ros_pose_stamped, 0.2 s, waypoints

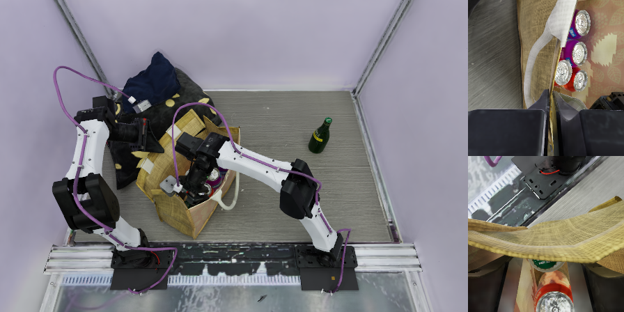R 124 148 164, -62 51 -59, 66 75 -3, 52. L 306 242 209, 27 -75 -61, -41 -66 63, 4. Camera -175 -2 971, 51 0 -86, 0 -100 0
right_pose: {position: {x: 0.1244, y: 0.1478, z: 0.1636}, orientation: {x: -0.320, y: -0.833, z: -0.144, w: 0.428}}
right_gripper: {position: 0.0521}
left_pose: {position: {x: 0.3058, y: 0.2424, z: 0.2094}, orientation: {x: 0.885, y: -0.141, z: 0.214, w: 0.388}}
left_gripper: {position: 0.0039}

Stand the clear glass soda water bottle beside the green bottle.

right_pose: {position: {x: 0.1248, y: 0.1477, z: 0.1633}, orientation: {x: -0.320, y: -0.833, z: -0.145, w: 0.427}}
left_pose: {position: {x: 0.3059, y: 0.2425, z: 0.2093}, orientation: {x: 0.886, y: -0.141, z: 0.214, w: 0.388}}
left_gripper: {position: 0.0000}
